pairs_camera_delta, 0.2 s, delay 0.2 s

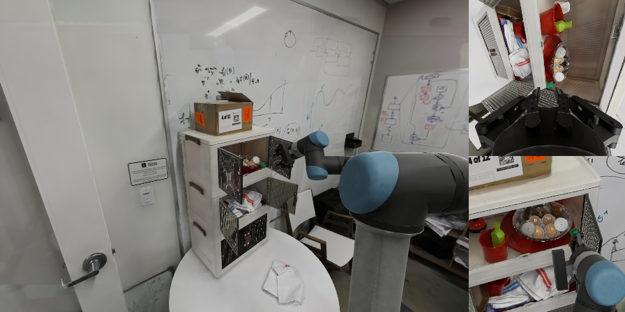R 227 22 999, -42 32 85, -31 -93 19, 34. Camera 1009, -1 -95 -31

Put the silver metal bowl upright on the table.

position x=-29 y=+4 z=+23 rotation rx=-7.7 ry=-1.7 rz=-6.2 grip=-1
